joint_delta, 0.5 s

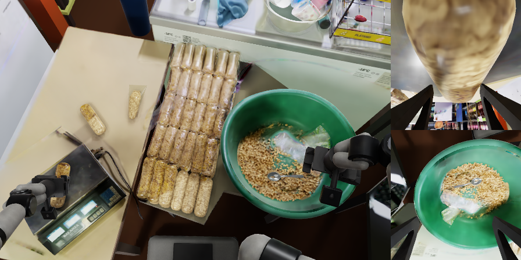R joints -38 114 -19 -116 5 -75 -79, 296 -373 396, -2 -8 -100, 28 96 -8, 89. L joints -75 82 -109 -87 -89 -6 6, 322 467 154, 53 1 -85, -1 100 0, 56. Camera 58 -38 1216, 40 2 -92, 3 -100 -2

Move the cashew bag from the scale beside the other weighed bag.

R500500500500500500500499 L508574438447461611499501
